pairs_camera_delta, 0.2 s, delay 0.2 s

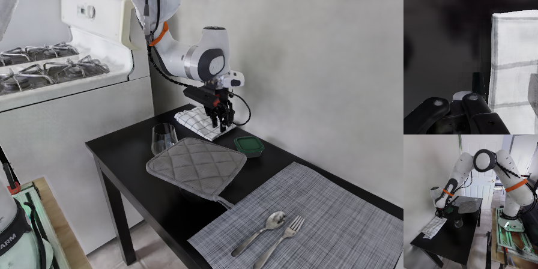R 64 -29 913, 8 81 58, -66 -40 64, 35. Camera 509, 1 -84 -54

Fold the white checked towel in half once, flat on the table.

position x=+5 y=+11 z=+7 rotation rx=+0.2 ry=-1.6 rz=-0.5 grip=-1
